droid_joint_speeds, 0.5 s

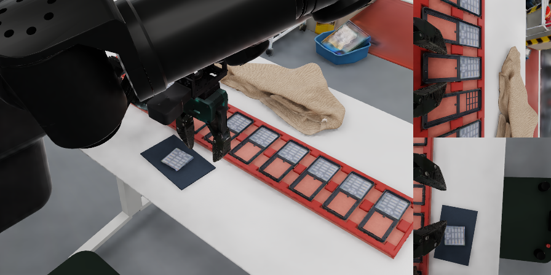R joints -111 -25 137 -113 9 -8 47, 346 -79 76, 1 0 -100, -6 100 0, 59. L joints -29 45 -66 -111 79 13 63, 464 135 16, 71 1 -71, 2 -100 0, 54. Camera -182 -559 763, 55 49 -67, 67 -75 0

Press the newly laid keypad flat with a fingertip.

[0.00, 0.00, 0.00, 0.00, 0.00, 0.00, 0.00, 0.37, 0.00, 0.00, 0.00, -0.02, 0.00, 0.00, 0.02, 0.30]
